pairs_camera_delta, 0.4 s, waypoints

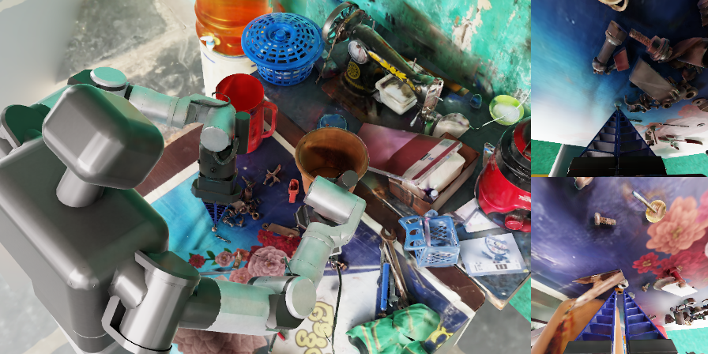R 119 103 1763, -8 24 97, -97 20 -13, 13. L -123 107 1758, -5 78 62, 98 15 -11, 3. Camera 1540, 0 -55 -83

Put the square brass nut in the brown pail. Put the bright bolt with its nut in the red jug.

R: position x=+1 y=-22 z=-46 grip=-9 | L: position x=-1 y=-28 z=-41 rotation rx=+0.2 ry=-0.2 rz=-0.1 grip=-3
